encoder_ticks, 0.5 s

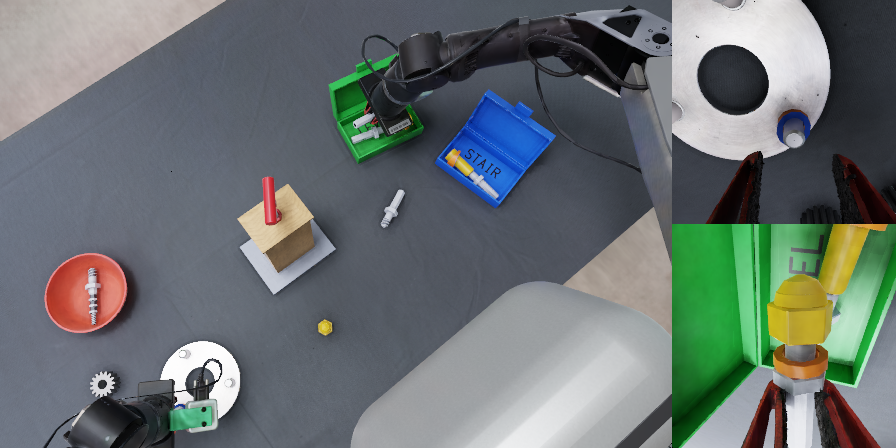R joints 26 136 -81 -24 -67 158, 525 -266 88, 27 10 -96, -95 15 -26, 13. L joints -19 122 -54 23 81 54, 334 310 63, 1 0 -100, -82 57 -1, 41. Camera 222 61 919, 21 -17 -96, -63 -77 0
2343,3600,1123,1770,1281,3849,13,1836,3437,1434,2315,2970,2660,41

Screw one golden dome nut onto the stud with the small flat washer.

2338,3633,1059,1769,1270,3896,0,1837,3437,1434,2315,2970,2660,42
